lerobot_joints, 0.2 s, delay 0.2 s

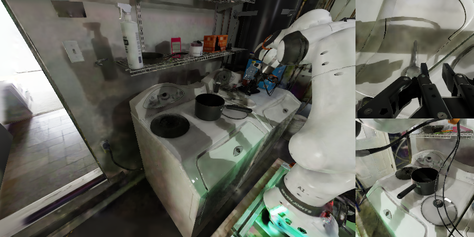R joints -34 36 -23 -83 38 110 -107, 501 -496 89, 26 27 -93, -64 77 4, 27. Camera 78 476 493, 65 -49 -58, -59 -81 1
{"j1.pos": -34.0, "j2.pos": 36.4, "j3.pos": -23.5, "j4.pos": -82.6, "j5.pos": 37.7, "j6.pos": 109.8, "j7.pos": -107.0, "grip.pos": 31}

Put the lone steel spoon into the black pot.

{"j1.pos": -33.9, "j2.pos": 38.6, "j3.pos": -23.0, "j4.pos": -80.8, "j5.pos": 38.4, "j6.pos": 110.6, "j7.pos": -106.2, "grip.pos": 31}
